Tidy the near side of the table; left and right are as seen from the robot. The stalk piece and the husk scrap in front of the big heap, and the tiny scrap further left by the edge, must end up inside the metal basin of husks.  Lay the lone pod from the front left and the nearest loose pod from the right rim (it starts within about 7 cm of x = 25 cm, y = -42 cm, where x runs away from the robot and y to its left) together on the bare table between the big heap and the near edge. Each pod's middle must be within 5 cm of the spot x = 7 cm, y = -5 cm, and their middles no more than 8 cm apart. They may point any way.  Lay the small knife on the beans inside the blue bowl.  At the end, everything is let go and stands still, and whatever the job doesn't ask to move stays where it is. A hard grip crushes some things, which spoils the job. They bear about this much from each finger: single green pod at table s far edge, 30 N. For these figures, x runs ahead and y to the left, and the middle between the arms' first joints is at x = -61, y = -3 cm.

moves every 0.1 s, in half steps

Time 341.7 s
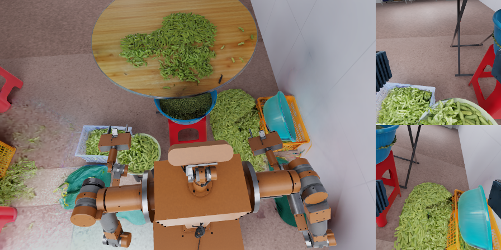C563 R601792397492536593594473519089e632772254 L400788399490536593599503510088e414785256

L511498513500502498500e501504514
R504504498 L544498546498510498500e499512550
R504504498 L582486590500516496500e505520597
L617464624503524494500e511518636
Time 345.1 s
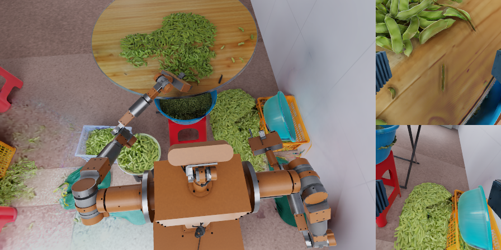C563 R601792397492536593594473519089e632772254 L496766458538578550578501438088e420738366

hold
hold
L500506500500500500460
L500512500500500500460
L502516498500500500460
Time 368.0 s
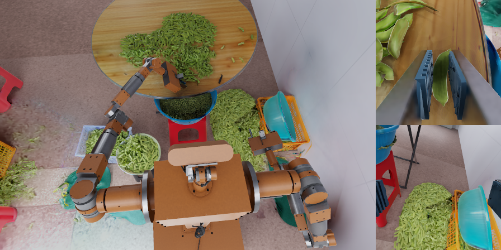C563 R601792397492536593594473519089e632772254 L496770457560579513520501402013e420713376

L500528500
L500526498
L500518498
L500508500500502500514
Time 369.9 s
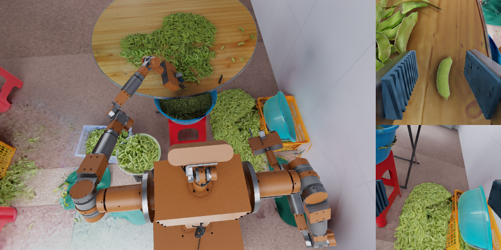C563 R601792397492536593594473519089e632772254 L493769457558581513520501402040e418713375

L304508473487490547500e394478498
L202506447481484571500e347460487
L246502450486482561500e375464482
L384498477495490528500e443484489
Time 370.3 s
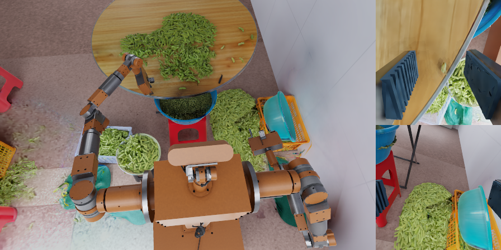C563 R601792397492536593594473519089e632772254 L445770448520598507531501405040e396708373

L480498496
hold
hold
hold
L506520501500500500482
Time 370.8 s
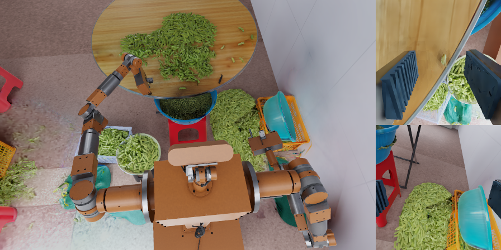C563 R601792397492536593594473519089e632772254 L444770448520598508531501405036e395708373

L510536501500500500482
L506530497500502500490
L502516498e517542494
L500514500e523546494
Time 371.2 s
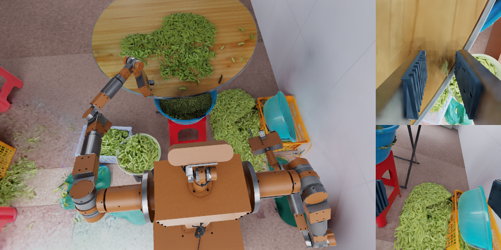C563 R601792397492536593594473519089e632772254 L445775448519598508531502405023e397713373

L508514497498500498477
L502506498498500500477
L500500500500500500487
hold
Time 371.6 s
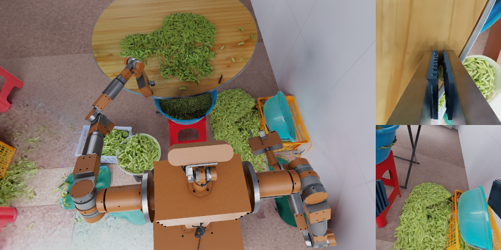C563 R601792397492536593594473519089e632772254 L446776448520598507531500405004e399715372

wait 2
L500476500
L500454500
L500472500
L502492502e506506501
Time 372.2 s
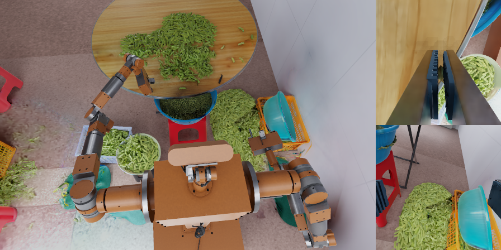C563 R601792397492536593594473519089e632772254 L446771448519598507530501405004e399713373

L500498500e506508499
hold
hold
hold
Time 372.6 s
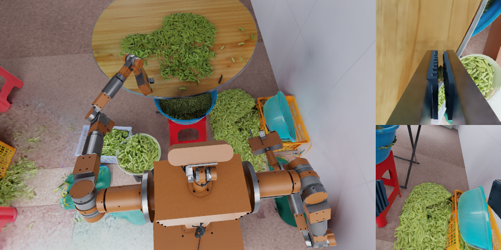C563 R601792397492536593594473519089e632772254 L445771448519598507530501405004e398714372

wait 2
L491500493498494496498e480500494
L466502473495484491497e434500480
L440506438489474487497e385498461
L425516404481468486497e361494442
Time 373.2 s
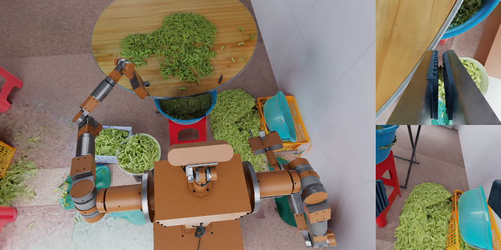C563 R601792397492536593594473519089e632772254 L439771438528596504543492410004e384713368

L432518393477472490498e375490440
L453514419482482494497e418490454
L479506468494492497498e468496481
L492502495
